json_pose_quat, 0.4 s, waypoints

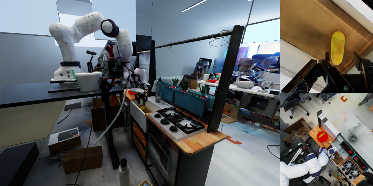R 547 -132 72, 6 5 -100, -61 79 0, 52. Camera 147 -1038 488, 37 88 -29, 92 -39 0
{"arm": {"position": [0.547, -0.132, 0.072], "rotation": [0.035, -0.323, 0.946, 0.013], "gripper": 0.052}}

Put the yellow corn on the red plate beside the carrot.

{"arm": {"position": [0.550, -0.133, 0.030], "rotation": [0.035, -0.323, 0.946, 0.012]}}
